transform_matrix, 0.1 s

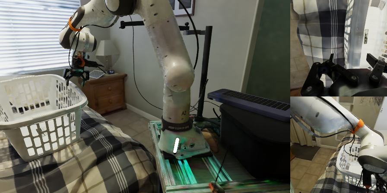R 519 -403 213, 24 7 -97, 78 58 23, 86. Camera 188 656 513, -9 -94 -34, -100 9 0
matrix: -0.579 0.780 0.237 0.519 0.811 0.581 0.070 -0.403 -0.083 0.233 -0.969 0.213; gripper: 0.086

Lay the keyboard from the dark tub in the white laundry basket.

matrix: -0.602 0.783 0.154 0.505 0.796 0.603 0.050 -0.391 -0.054 0.153 -0.987 0.275
